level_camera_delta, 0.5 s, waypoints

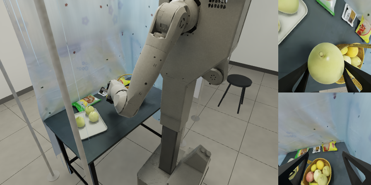R 49 596 1455, -74 34 57, 67 31 68, 89. L -211 862 1168, -14 87 46, 30 -41 86, 73. Base. Camera 1003, 0 56 83, 100 0 0

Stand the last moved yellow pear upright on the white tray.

R500500500 L389524344486494561492
